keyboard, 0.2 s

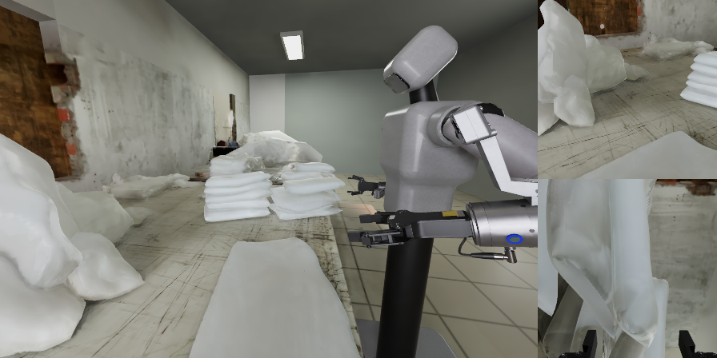R 447 276 1175, -91 1 42, -1 -100 0, 69. L 160 156 351, -79 28 55, 57 0 82, 70. Camera 426, 0 20 98, 100 0 0

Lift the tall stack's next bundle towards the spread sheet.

R> d5 r3 s3 q2
